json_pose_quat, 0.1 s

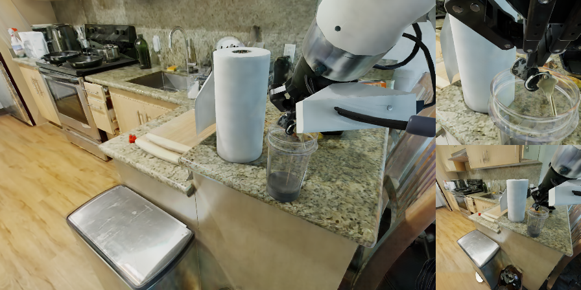R 506 221 193, 53 -37 -77, -57 -82 1, 8. Camera 259 585 378, 69 -50 -52, -60 -80 -2
{"arm": {"position": [0.506, 0.221, 0.193], "rotation": [0.104, 0.898, -0.278, 0.324], "gripper": 0.008}}

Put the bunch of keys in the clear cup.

{"arm": {"position": [0.508, 0.222, 0.176], "rotation": [0.102, 0.898, -0.280, 0.324], "gripper": 0.000}}
